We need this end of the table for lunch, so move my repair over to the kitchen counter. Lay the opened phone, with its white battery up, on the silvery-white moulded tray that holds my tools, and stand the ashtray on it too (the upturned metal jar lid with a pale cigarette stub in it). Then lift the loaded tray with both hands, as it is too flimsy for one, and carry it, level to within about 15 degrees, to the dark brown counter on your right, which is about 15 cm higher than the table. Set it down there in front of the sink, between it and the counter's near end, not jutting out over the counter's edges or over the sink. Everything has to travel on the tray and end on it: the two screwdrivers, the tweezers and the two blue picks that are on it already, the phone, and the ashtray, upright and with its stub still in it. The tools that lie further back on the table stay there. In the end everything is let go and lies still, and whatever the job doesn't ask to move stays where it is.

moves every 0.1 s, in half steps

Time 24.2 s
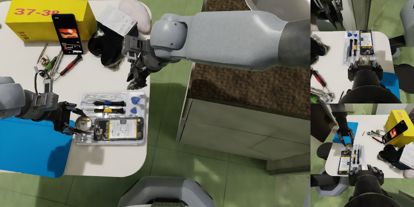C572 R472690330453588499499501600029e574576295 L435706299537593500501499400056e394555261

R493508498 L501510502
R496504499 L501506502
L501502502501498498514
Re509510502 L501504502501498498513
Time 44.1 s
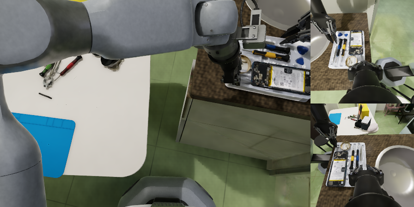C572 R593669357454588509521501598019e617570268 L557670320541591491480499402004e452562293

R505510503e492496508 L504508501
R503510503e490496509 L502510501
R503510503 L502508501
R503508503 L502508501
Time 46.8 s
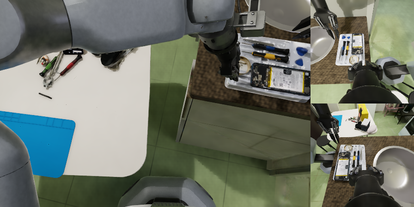C572 R597660356454588509521501598027e616565266 L554660321542590491480500402016e447558291

R500494500 L503494497e507490494
R498494501 L504494499
R498494501 L504494499
L504494499
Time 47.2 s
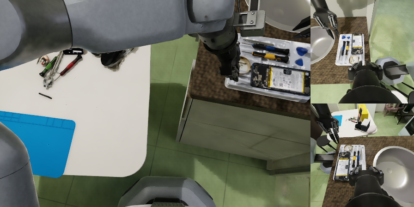C572 R597659356454588509521501598027e616565266 L554660321542590491480500402016e447557291

L502496499
hold
hold
hold
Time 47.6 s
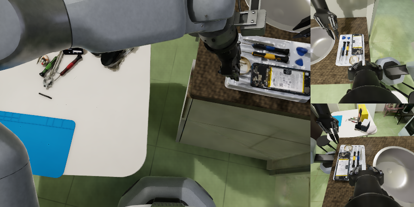C572 R597659356454588509521500598027e616565266 L554659321542590491479500402016e448556290

hold
hold
hold
hold
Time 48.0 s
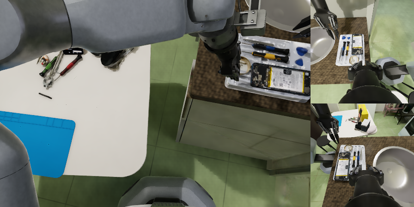C572 R597659356454588509521500598027e616565266 L554659321542590491480500402016e448556290

hold
hold
hold
hold
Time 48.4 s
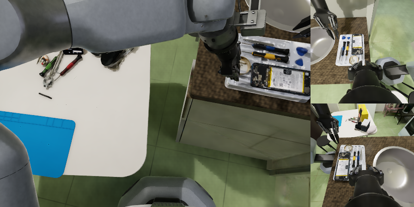C572 R597659356454588509521500598027e616565266 L554660321542590491479500402016e448556290

hold
hold
hold
hold
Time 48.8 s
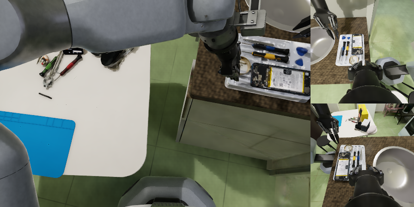C572 R597659356454588509521500598027e616565266 L554660321542590491479500402016e448556290

done
